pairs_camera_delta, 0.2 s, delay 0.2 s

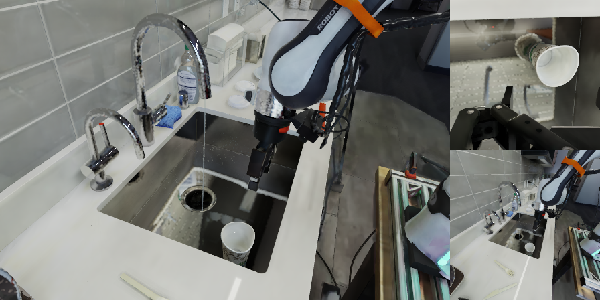R 78 72 684, -15 89 43, -38 35 -86, 88. Camera 708, 7 -80 -60

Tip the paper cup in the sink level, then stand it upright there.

done
